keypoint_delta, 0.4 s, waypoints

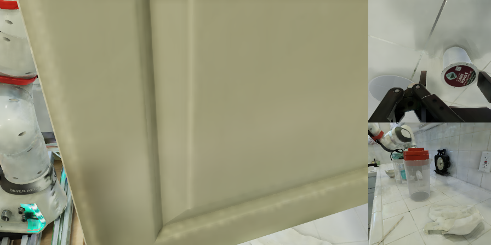R 210 776 869, 14 94 -32, 90 2 44, 70. Camera 829, 0 65 76, 100 0 0

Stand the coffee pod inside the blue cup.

R505508499503501499509498508
